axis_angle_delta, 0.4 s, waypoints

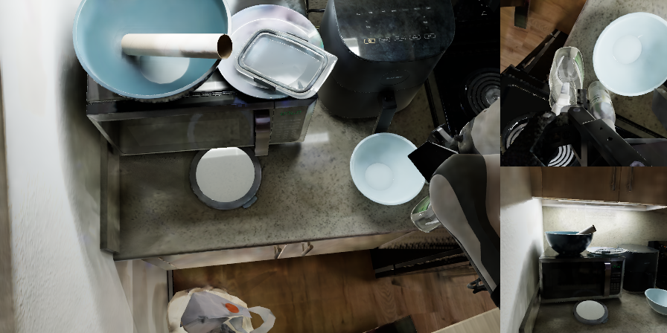R 436 -168 326, 2 -6 -100, 97 26 0, 62. Camera 342 252 1126, 27 -10 -96, -34 -94 0

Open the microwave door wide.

position: 3.1 4.8 -0.3; rotation: -0.26 -0.37 0.89 11.7; gripper: 6.2
